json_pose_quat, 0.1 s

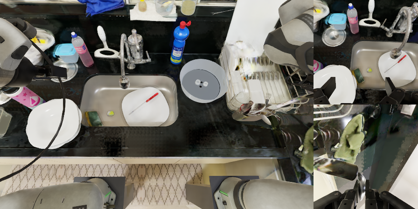R 318 -546 489, -56 -63 -54, 11 -70 70, 13. L 352 363 536, 48 -2 -88, 3 -100 4, 88. Camera 67 56 953, 42 -3 -91, -1 -100 2
{"right": {"position": [0.318, -0.546, 0.489], "rotation": [0.380, 0.876, -0.064, -0.289], "gripper": 0.013}, "left": {"position": [0.352, 0.363, 0.536], "rotation": [0.015, 0.968, 0.019, 0.249], "gripper": 0.088}}

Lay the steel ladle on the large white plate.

{"right": {"position": [0.331, -0.533, 0.506], "rotation": [0.381, 0.876, -0.065, -0.290], "gripper": 0.000}}
